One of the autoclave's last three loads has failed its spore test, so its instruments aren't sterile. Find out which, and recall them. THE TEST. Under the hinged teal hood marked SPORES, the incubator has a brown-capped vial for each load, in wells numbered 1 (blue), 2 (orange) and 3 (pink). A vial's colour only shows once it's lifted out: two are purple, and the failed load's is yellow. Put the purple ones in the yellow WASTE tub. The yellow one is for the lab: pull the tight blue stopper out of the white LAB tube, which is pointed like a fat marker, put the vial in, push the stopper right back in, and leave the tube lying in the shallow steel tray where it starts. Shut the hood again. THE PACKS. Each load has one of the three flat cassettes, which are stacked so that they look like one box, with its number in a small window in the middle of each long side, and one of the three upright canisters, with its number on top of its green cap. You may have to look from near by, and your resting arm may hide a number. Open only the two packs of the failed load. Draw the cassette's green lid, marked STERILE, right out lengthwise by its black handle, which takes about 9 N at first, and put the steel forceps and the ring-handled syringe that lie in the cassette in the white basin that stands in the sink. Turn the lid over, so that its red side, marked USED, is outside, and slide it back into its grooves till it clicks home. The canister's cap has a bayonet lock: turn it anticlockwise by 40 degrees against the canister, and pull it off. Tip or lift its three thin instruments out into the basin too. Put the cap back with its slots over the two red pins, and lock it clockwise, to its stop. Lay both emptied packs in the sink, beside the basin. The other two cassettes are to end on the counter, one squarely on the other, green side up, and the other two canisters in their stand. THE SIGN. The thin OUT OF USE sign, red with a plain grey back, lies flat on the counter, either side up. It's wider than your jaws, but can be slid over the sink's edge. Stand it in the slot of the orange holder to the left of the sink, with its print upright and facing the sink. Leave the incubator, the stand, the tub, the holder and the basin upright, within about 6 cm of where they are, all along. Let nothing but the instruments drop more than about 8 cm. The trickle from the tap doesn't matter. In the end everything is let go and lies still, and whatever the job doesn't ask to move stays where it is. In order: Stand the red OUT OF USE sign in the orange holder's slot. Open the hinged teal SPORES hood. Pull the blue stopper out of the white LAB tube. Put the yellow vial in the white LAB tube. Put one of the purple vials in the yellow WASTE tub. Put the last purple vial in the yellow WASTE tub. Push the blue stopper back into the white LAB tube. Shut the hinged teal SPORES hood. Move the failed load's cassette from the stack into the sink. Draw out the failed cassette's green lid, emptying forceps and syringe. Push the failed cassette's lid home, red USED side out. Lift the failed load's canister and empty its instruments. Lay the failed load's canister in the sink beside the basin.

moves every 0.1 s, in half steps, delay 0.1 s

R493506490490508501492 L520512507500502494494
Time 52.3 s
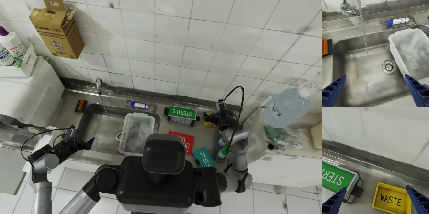C562 R579765381481559579598501522104e601764284 L394763342534557575591500459104e390723228

R489512481482516501492 L539524512497506488494
R474516467468528502476 L575544524495512476481
R465526456456540505479e532420568 L598556532494514466483
R461524452452542501468e538388574 L612562534494516464476e467558552
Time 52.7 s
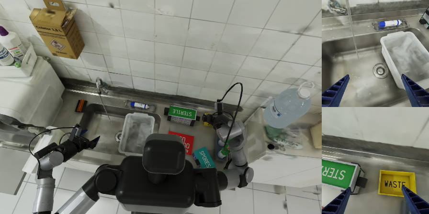C562 R575769375493573568600508502083e603758291 L405770345545553572588488454088e387726232

R465530446448542501478 L612564534494516464484e471570560
R467530448450544501479 L614562534494516462491
R471532448452546501489e495388560 L612564532490512465500
R477534449464554500494 L614560526486506465500
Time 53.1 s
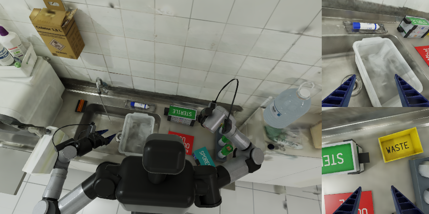C562 R567775364507593537594506466050e607736305 L428783352565542564576463447069e381738244

R479536453476562499500 L615558519480502463500
R479540453488564499500 L619556509470490464500
R486540459498566494500 L620552501462482464500
R486542457502566492500e485488519 L621538481454474469490
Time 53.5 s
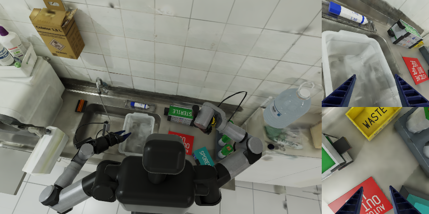C562 R563783354519597516566499425046e604727313 L451795357571535561565435460069e378746258

R486542457502566492500 L611532472446468473490
R486542457502564492500 L612528462440464471481e481430695
R486540457502564492500 L606540462428454474485e513498662
R486538459502560494500 L590554459427454480482e533544622
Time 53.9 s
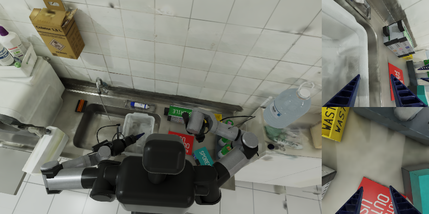C562 R560792345530595505520499402046e601727317 L473798355568537563552415492051e374740281

R486536461500556494500 L589558451431462484489e547572593
R490538469500542496500e491500511 L574534458455480489490e541564560
R495538478500530496500e494496506 L547506479479490491495
R501540488500516498500 L518502495492494496500
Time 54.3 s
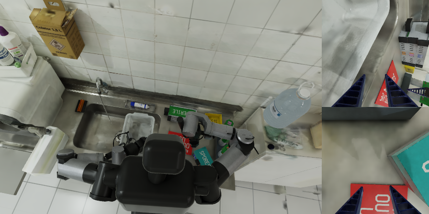C562 R557800338533594494483500402046e598729319 L487806348559554560540416536035e380750297

R500544496 L508498498
R500540496
R500534498e494488508 Le501488516
R500518498e496480508 Le501488516
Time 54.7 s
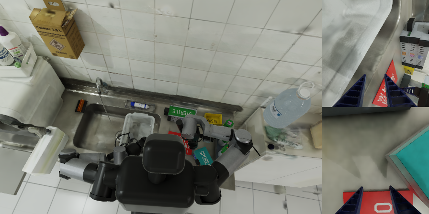C562 R557808337533594493479500402046e597731319 L489806348558555560538416539034e381752298

R506502500
hold
hold
hold
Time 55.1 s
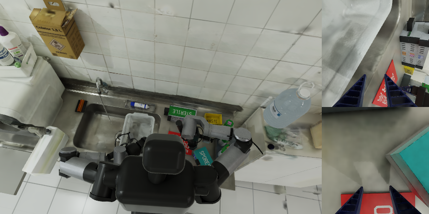C562 R557809338533594493479500402046e597728320 L489806348558555560538416539034e382751300

hold
hold
hold
hold
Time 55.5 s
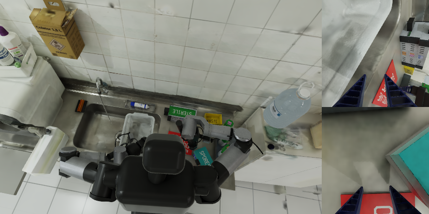C562 R557809337533594493478500402046e597728320 L489806348558555560538416539034e382750300

R500504500
R500506500
R500510500
R498512500e494478508
R498512500e493474510
R500500500
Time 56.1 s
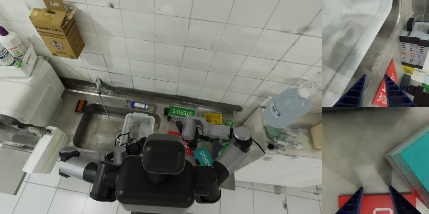C562 R557810337533594493479500402046e597727321 L489806348558555560538416539034e382750300

R500500500
R500498500
hold
hold
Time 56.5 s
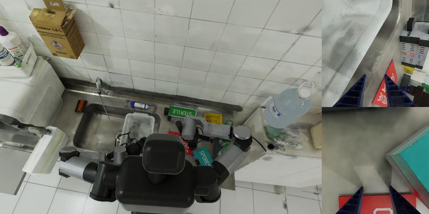C562 R557810337533594493478500402045e596725321 L489806348558555560538416539034e382750300

hold
R492500500
R484500503
R476500505
R474500505e475488521
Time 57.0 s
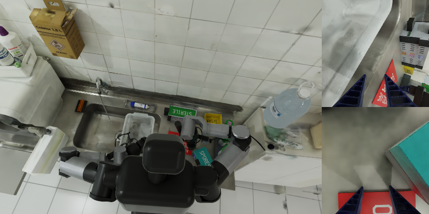C562 R555810337533594493478500402045e595725323 L489806348558555560538416539034e382750300

R476500505e475482521
R480500505
R488500503500500500540
R496500500500500500540
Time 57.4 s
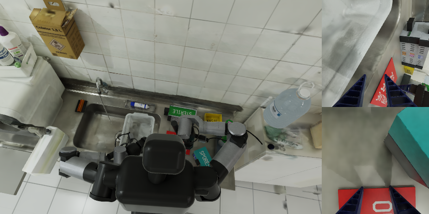C562 R551810338533594493478500402052e591723326 L489806348558555560538416539034e382750300

R500500500500502498537
R500500500500500500518
R498500500500500500507
hold
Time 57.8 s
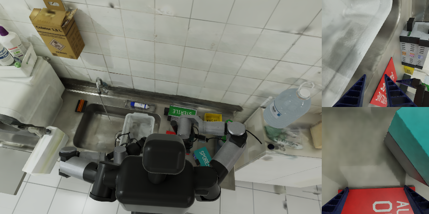C562 R550810338533594493478500402095e591723326 L489806348558555560538416539034e382750300

hold
hold
R488500495500508500500
R475500489500518500500
R465500486500524500500
